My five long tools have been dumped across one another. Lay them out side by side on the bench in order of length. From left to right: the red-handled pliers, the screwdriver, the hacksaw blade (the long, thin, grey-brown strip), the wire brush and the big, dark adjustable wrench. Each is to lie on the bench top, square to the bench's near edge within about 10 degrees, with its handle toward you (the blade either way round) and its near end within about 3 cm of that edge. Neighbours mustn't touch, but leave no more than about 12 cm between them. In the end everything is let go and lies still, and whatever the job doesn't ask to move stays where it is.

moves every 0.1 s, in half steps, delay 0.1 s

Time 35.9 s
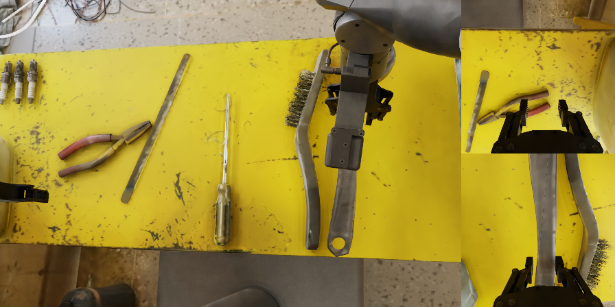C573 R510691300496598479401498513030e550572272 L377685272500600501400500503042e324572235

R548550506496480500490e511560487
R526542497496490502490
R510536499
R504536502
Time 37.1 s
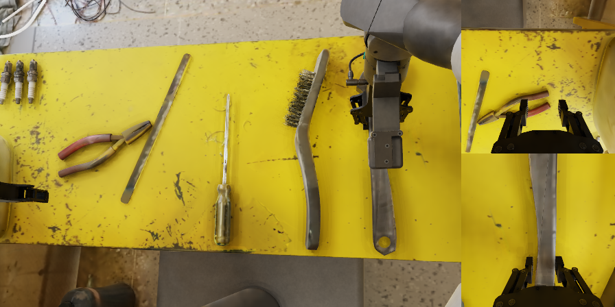C573 R517708301498597476400497499030e547585272 L377685272500600501400500503042e324572235

R506516500e500516496
R506510500
R504504496
R508502496
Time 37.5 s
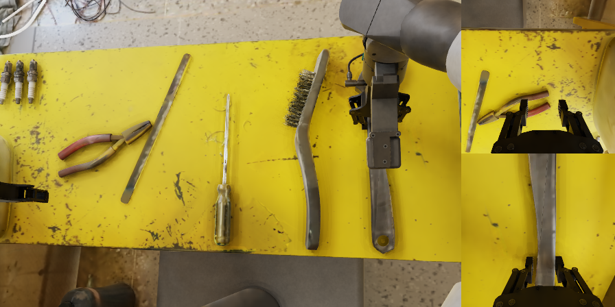C573 R516710302497597477400497499030e547587272 L377685272500600501400500503042e324572235

R508502496
R508502496
R508502496
R506502496
R504502498
hold
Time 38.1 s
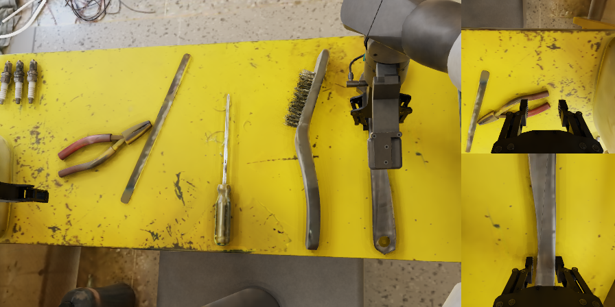C573 R517710302498597477400497499030e547587272 L377685272500600501400500503042e324572235

hold
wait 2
R500500500500500500516 L506502506500508500500
R500500500500500500516 L511506515500518500500
R500500500500500500514 L519508525500528500505
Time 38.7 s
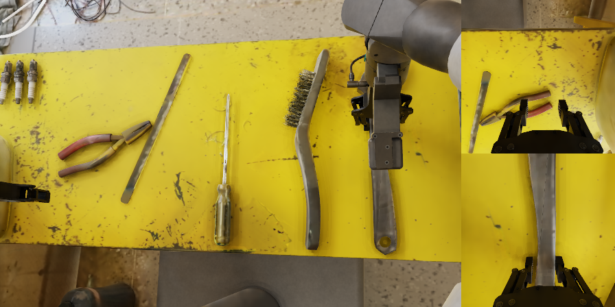C573 R517710301498597476400498499041e547587272 L379685273501600500400500510042e325572238

L522510531500534502505
R502474506 L524510533500538502506
R501448512 L524510533500538500500
R499432516510500501513 L520510531500532500505
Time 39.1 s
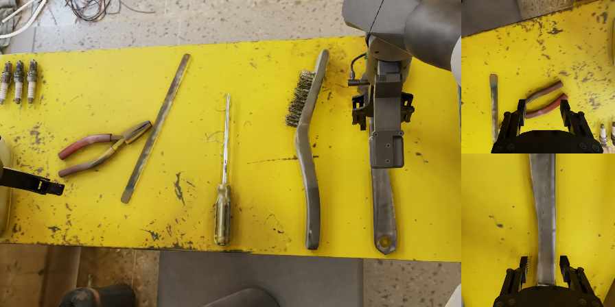C573 R518705302498597476400498500044e549584271 L384687279500600500406500535048e328573247

R497428512518500499513 L517508527500526500500
R496430508518500499508 L517508523500524500500e513512523
R494428506524498499517 L519508525500528500500e517514527
R494426504532498500516 L523510527500532500500
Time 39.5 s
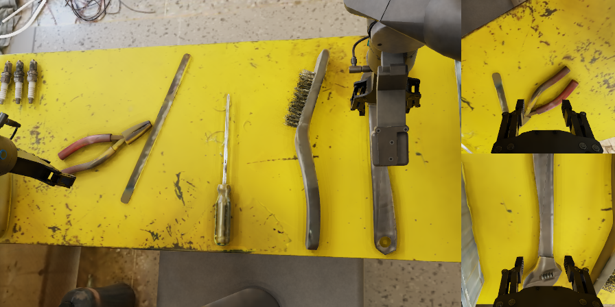C573 R518691305500600490400500500061e557575266 L387689284500600500415501553051e332574254

R494448498522498501511 L515506521502522500500
R492478496508498502500 L515508523500522500506
R496496500 L519510527500532502506
L524510533500536502506
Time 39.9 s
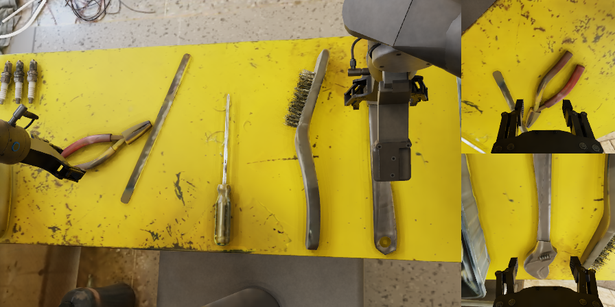C573 R518685304500600500400500499071e563571261 L391691289500600500428500569056e336575260

L524510531500536500500
L511506523502520500500
L509506518500518502500e523488527
L513508521500522502500e528486532
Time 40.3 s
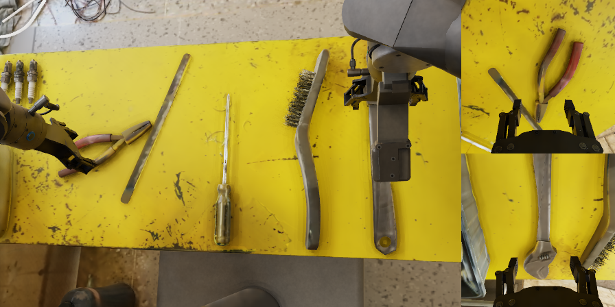C573 R518685304500600500400500499071e563571260 L395692293500600500441501580058e340575265

L515504525502522500500
L505502514500512500500
L503502512500510502506
L505504514502512502506
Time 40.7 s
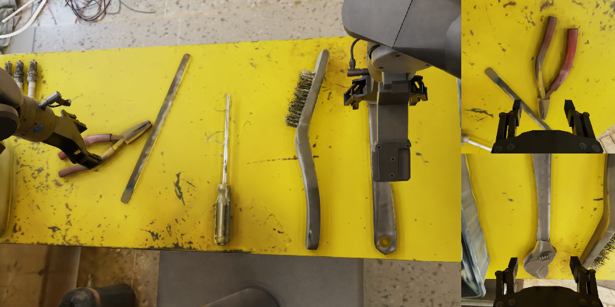C573 R518685305500600500400500499071e563571260 L397693296500600499451501587059e345574270

L507504514502514500500
L507504514500512500500
L507502514500512500500
L505502512502510500500
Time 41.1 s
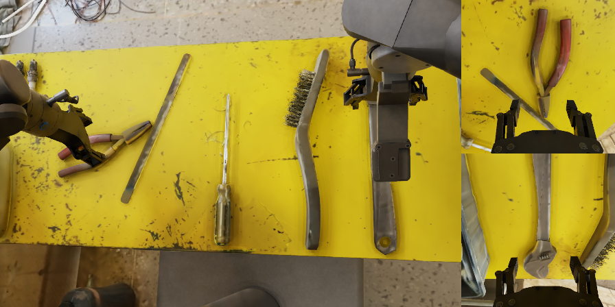C573 R518685305500600500400500499071e563571260 L399694298500600499460501592064e348573273

L500502508
L498500504
L498500504
hold
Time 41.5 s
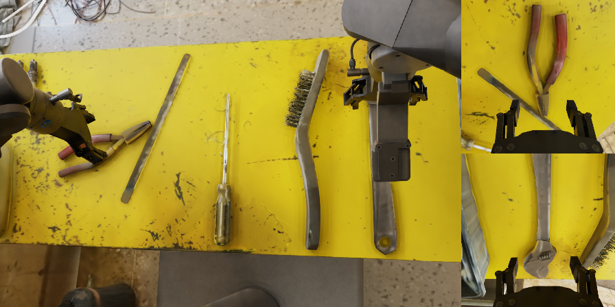C573 R518685305500600500400500499071e563571260 L399694299500600500462500593064e349573274

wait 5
L502512500
L502524500
L502542498
L500552498500502498500
L500556496e508546498
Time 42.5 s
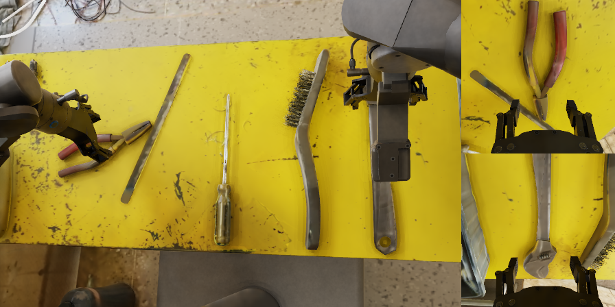C573 R518685305500600500400500499071e563571260 L400701300501600501463499593064e351577275

L498556494e506550496
L502542494
L502530496
L502514498498500500460
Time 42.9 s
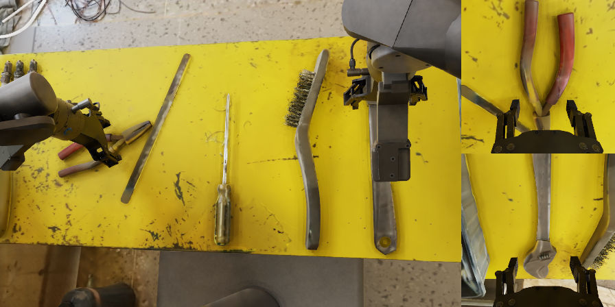C573 R518685305500600500400500499071e563571260 L400709300501600501463499593064e352583275

L502506498498500500460
L500502498500500500468
L500500498500500500482
L500500498500500500482
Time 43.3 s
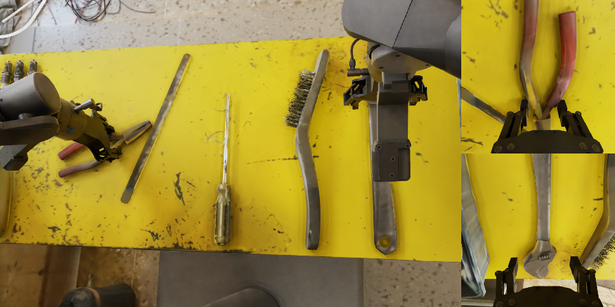C573 R518685305500600500400500499071e563571260 L400710300501600500463500593040e353583275

L500502498500500500482
L500486498
L500472498
L500446502e473476485
L502430504e469466482
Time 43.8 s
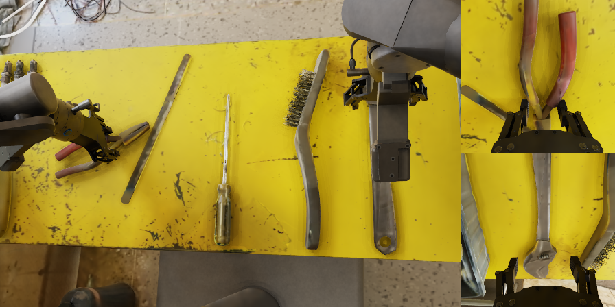C573 R518685305499600500400499499071e563571260 L400707299500600500464500593040e352582275

L506452506
L506480504
L500496500
hold
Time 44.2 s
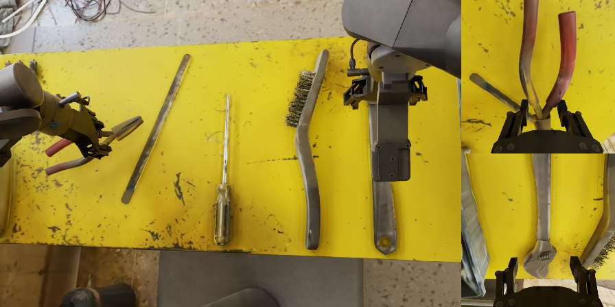C573 R518685305499600500400499499071e563571260 L400699299501600500463500593040e348579273

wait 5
L510498497500490500490
L518498493500482500490
L529500487500472498490
L533502484500466498490
L537502482498464500490e510522503
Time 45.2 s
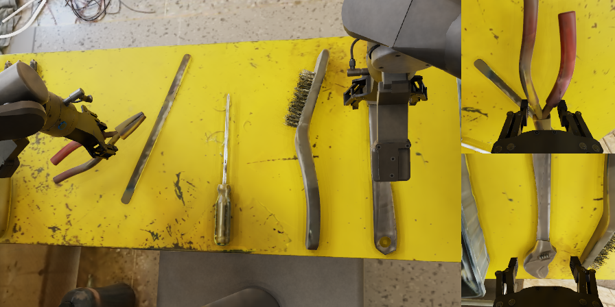C573 R518685305499600500400499499071e563571260 L404699298501600501446500584040e348582272

L537502480498464500490e516516509
L539502486500466500490
L537502484500466500490
L539500482500466500490
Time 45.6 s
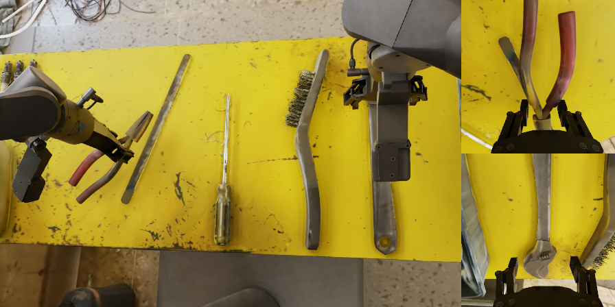C573 R518685305499600500400499499071e563571260 L410699295500600500428500569040e350586272

L539500482500464500490
L539502482500464500490
L539502482500466500490
L539500482500466500490
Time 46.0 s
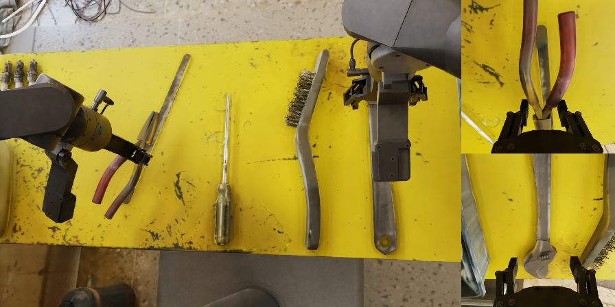C573 R518685305499600500400499499071e563571260 L417698292500600500412500547040e353590273

L539500482500464498490
L539500482500464498490
L537502480498464500490
L539504480498464500490
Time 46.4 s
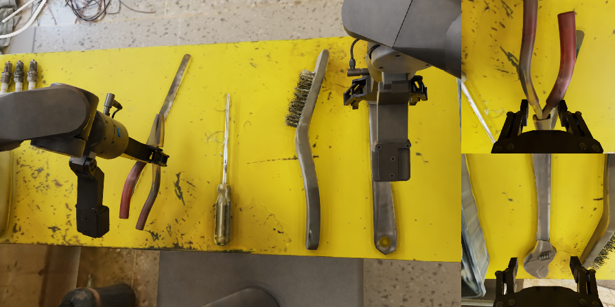C573 R518685305499600500400499499071e563571260 L424698289500600500403500522040e356594274

L539508482500464500490
L529522485500472500490e527514511
L521532487498482500490e527508511
L508532494500488502490
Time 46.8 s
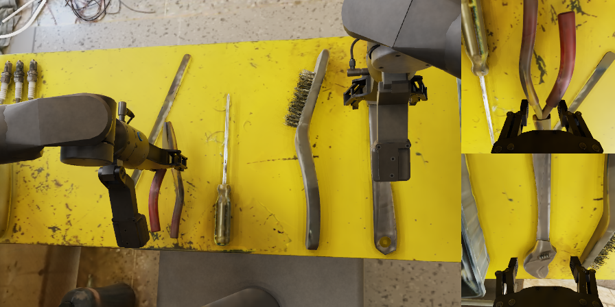C573 R518685305499600500400499499071e563571260 L431702286501600499400501499040e361598275

L508526496500490502490
L504518492
L502516494
L500516496e512494509
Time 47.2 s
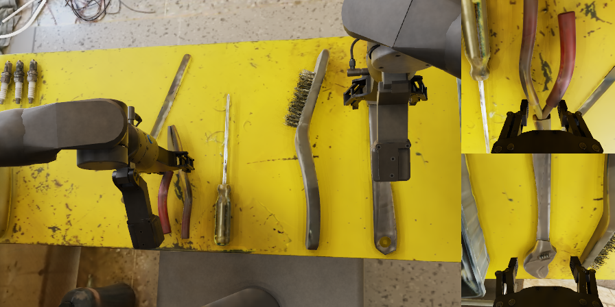C573 R518685305499600500400499499071e563571260 L432705286500600500400500494040e363599276

L500518496e511494511
L498516502
L500516502
L500512500
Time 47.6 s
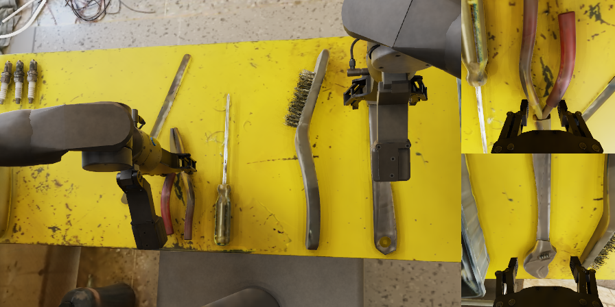C573 R518685305499600500400499499071e563571260 L433708286500600500400500494040e365599277

L500508496
L500504498
L500504498
L500504498
L500504498
hold
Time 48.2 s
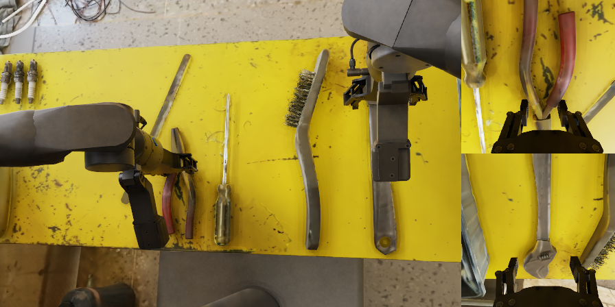C573 R518685305499600500400499499071e563571260 L433709285500600499400500494040e365600277

hold
hold
L500500500500500500517
L500500500500500500517
L500500500500500500513
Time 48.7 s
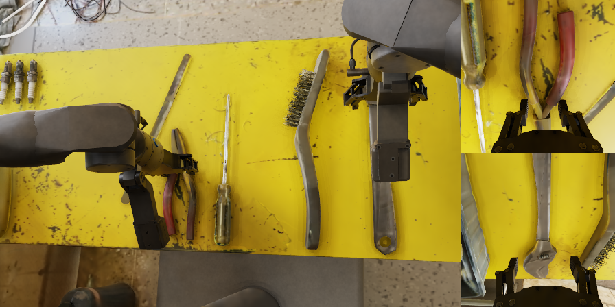C573 R518685305499600500400499499071e563571260 L433709285500600499400500494053e365600277

hold
hold
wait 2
L500476500
L498452500
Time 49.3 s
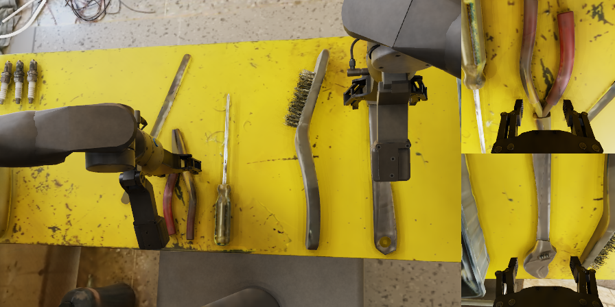C573 R518685305499600500400499499071e563571260 L432709285500600499400500495055e365599277

L489436519500510498500
L478432535502522498500
L467452548502528500492
L463476550502530500492e488452509
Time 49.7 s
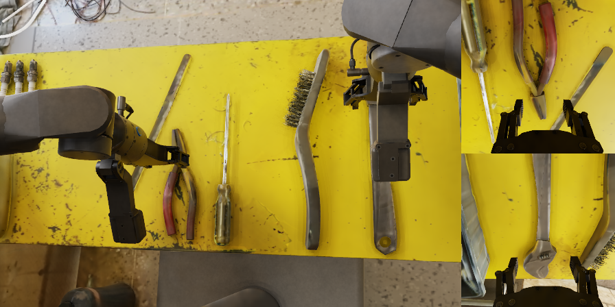C573 R518685305499600500400499499071e563571260 L429696289501600499400501509053e361591278

L461490548502528500490e490460507
L464490542502524502494
L472492535502518502500
L483496521502510500500
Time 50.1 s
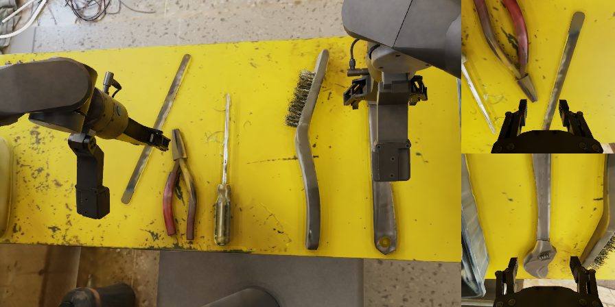C573 R518685305499600500400499499071e563571260 L424695297501600500404501527043e359586279

L485496515502508500495
L483496515500510500495
L485496517500508502500
L485498517502506502500
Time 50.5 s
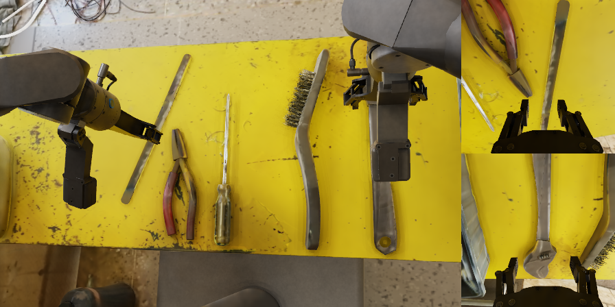C573 R518685305499600500400499499071e563571260 L422694299501600500405501532039e358584278

L487496513502508500500
L487496513500508500500
L487496515500508500500
L491498512
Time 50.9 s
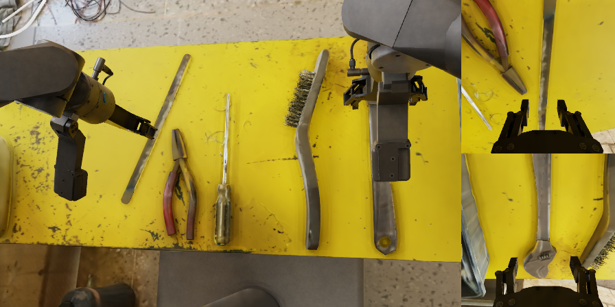C573 R518685305499600500400499499071e563571260 L420694302501600500408501539039e358583278

L494500504
L494500502
L496500502
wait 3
L498514502
L498528500
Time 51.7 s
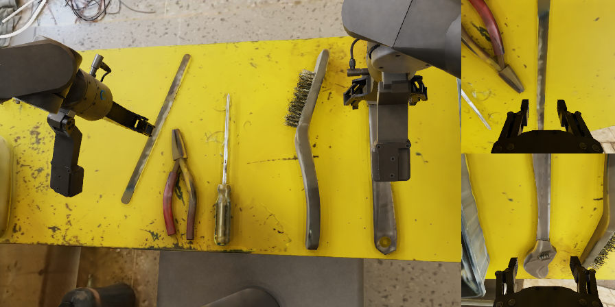C573 R518685305499600500400499499071e563571260 L419694303501600501408500539039e358583279

L500542496498500502494
L502546494498500502494
L502540496
L500524496
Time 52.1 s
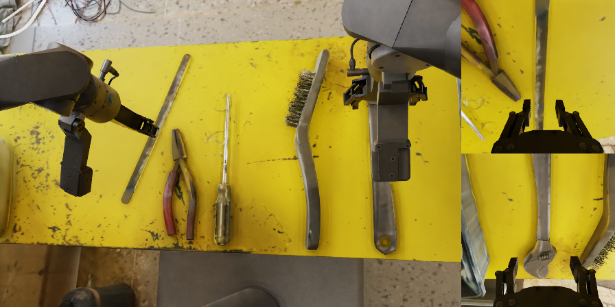C573 R518685305499600500400499499071e563571260 L419701303500600500408500539034e360586279

L502520498
L502520498
L502522496
L502518496
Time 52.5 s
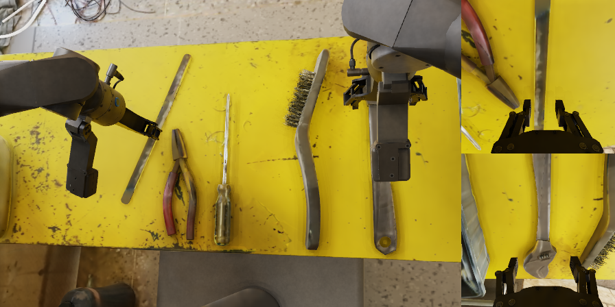C573 R518685305499600500400499499071e563571260 L418706303500600500408500539033e362589279

L502518496
L502518496
L502518496
L502512498
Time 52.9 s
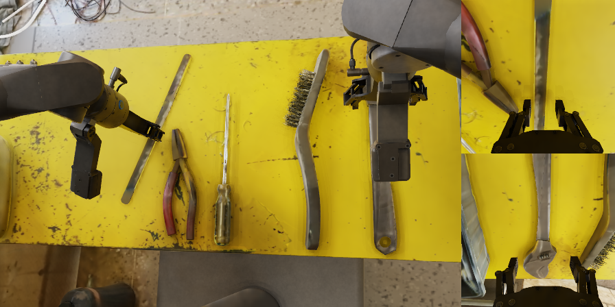C573 R518685305499600500400499499071e563571260 L418708303500600500408500539033e362590279

L502506498
hold
L504502496
L504502496
L502500498
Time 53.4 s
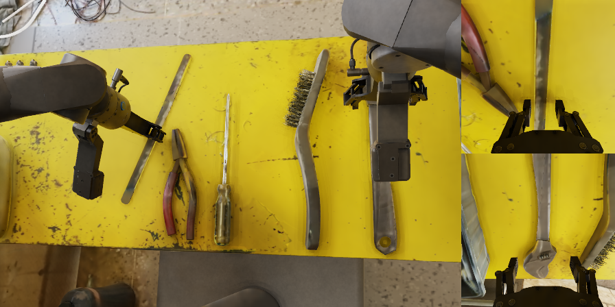C573 R518685305499600500400499499071e563571260 L419709303500600500408500539033e363591279

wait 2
L500504500
L500508500
L500510500
L500510500
L500510500
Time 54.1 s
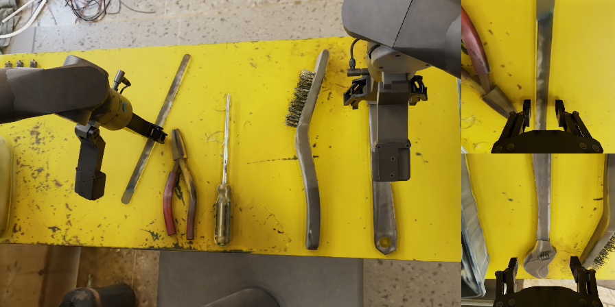C573 R518685305499600500400499499071e563571260 L419711303500600500408500539033e364592279

L500512500
L500500500
hold
L500498500
L500496498
